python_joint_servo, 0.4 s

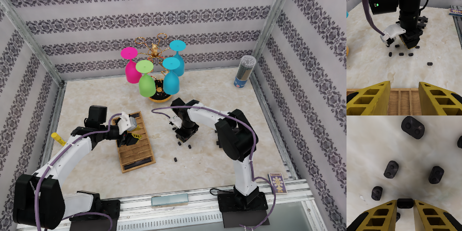R joints 33 117 80 -53 -3 -11, 307 -93 23, -2 4 -100, 69 -73 -5, 18. L joints -10 75 46 -24 52 45, 268 115 173, 21 -84 -51, -97 -25 1, 33. Camera -127 -14 933, 53 -2 -85, -5 -100 0
right.servo_j([0.578, 2.044, 1.403, -0.921, -0.054, -0.194])
right.gripper.move(0.018)
left.servo_j([-0.166, 1.307, 0.800, -0.416, 0.900, 0.790])
left.gripper.move(0.033)

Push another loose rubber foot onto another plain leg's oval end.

right.servo_j([0.463, 1.600, 1.011, -0.338, -0.546, 0.312])
right.gripper.move(0.013)
left.servo_j([-0.185, 1.324, 0.810, -0.400, 0.895, 0.788])
left.gripper.move(0.034)
